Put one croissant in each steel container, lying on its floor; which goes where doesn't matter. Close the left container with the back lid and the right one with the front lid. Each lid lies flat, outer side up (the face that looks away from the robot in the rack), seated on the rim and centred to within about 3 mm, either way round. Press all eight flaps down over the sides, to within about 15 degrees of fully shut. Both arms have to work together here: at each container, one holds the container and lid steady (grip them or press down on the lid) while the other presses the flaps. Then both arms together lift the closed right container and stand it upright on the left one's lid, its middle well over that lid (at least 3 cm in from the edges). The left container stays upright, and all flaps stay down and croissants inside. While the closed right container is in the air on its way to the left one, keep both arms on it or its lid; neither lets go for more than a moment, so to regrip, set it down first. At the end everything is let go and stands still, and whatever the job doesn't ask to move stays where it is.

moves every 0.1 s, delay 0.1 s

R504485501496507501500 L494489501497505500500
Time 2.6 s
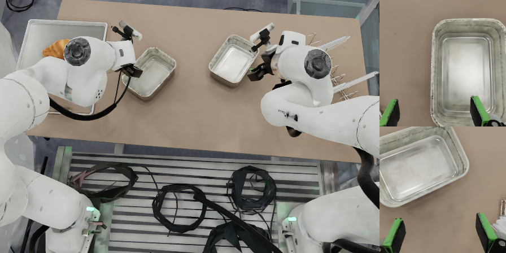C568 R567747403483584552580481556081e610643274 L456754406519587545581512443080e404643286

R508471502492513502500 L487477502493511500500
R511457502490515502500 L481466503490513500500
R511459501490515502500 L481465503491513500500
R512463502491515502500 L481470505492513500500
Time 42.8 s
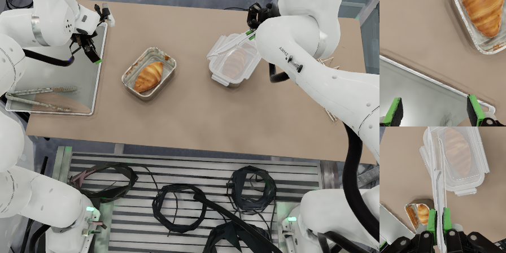C568 R550713406472590532555543428006e603643272 L428749413515599504541498409074e404644298

R465503501503497503494 L497500500501504498500
R465504500502497503494 L497500500501504499500
R465504500502497503494 L497500501501504499500
R465503501502497503494 L497500501501504498500
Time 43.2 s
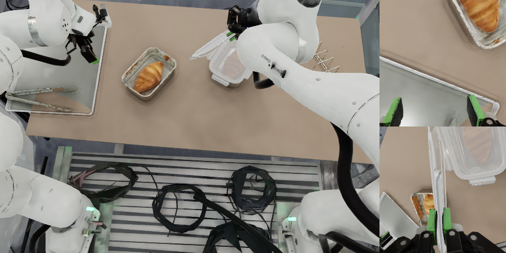C568 R536715406467588534557547433006e602643275 L427749413517599504536498407074e404644298

R465503500502497502494 L497500501501504498500
R464503500502497502494 L497500501501504499500
R465503501502498502494 L497500501500504499500
R465503501502498502494 L497500501500503498500
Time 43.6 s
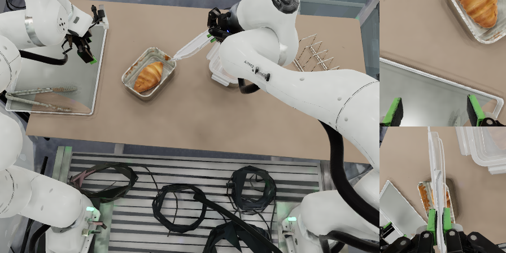C568 R522717406463586536559551437006e601643281 L426749413518598504530499405074e404644298

R465503501503497502494 L497500501500503498500
R465503501503497503494 L497500502501504499500
R465504501502497503494 L498500501501503499500
R465503501502497502494 L497500502501503499500
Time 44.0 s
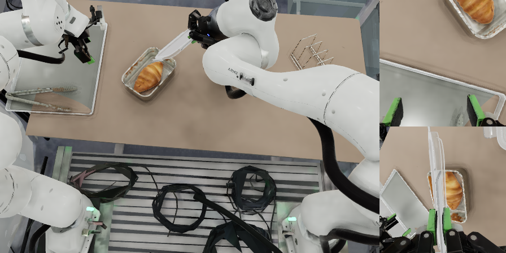C568 R507718406459583537560556442006e599644287 L424749413520598504526499403074e403644298

R465502501502497502494 L498500501501503499500
R465503500502498502494 L498500501500503499500
R465503500502497502494 L498500501
R464503501503497502494 L498500502500502499500
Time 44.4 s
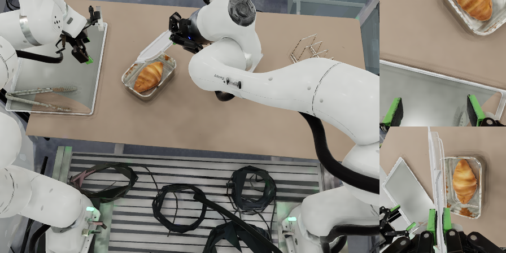C568 R493720406455581538561559447006e596645296 L423749413521598504522499402074e403644298

R465503501502497503494 L498501502501503499500
R465504501502498503494 L498501501
R465505501502497502494 L498501501500502499500
R469506502503498502494 L499501501
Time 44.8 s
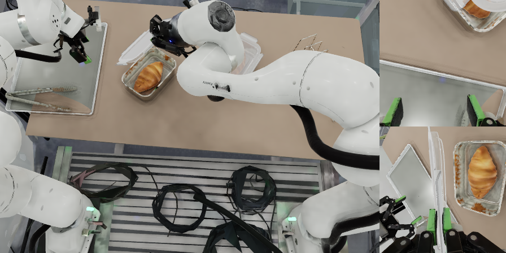C568 R479722406450578538561563452006e594648305 L423749413522597504519499402074e403644299

R480505502 L499500502
R491506502 L499500502501501499500
R494508501 L499500502501502499500
R495510501 L498501501
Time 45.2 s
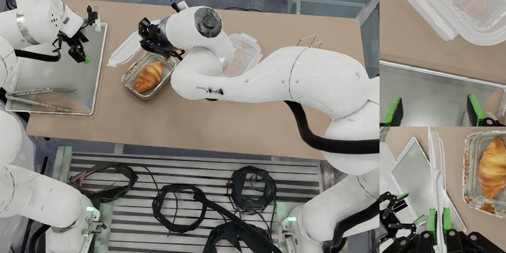C568 R472725407449577539561564454006e591651310 L422749414523597503517499402074e403644299

R496510502 L498500501500501500500
R499508502 L499500501500502499500
R499508500 L499500501
R499505500 L499501502
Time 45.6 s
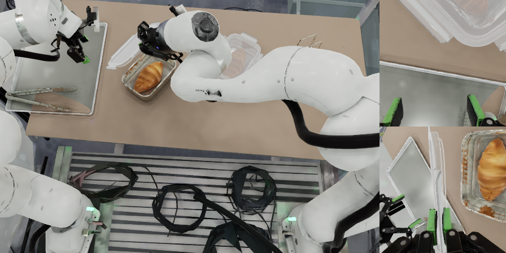C568 R471729407449577539561564454006e590652312 L422749413524597503515499401074e403644299

R500504502
R500505501
R499506500
R499506501
